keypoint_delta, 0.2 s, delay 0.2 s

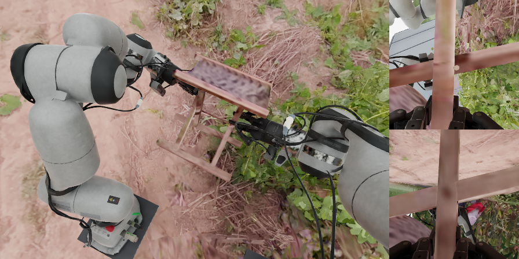R 136 690 386, -84 19 51, -50 13 -86, 29. L 23 726 510, 80 15 -58, 9 93 36, 30. Camera 1114, 0 90 45, 100 0 0

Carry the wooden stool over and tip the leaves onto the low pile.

R379525556489492482520495534 L377507550510474511511535523
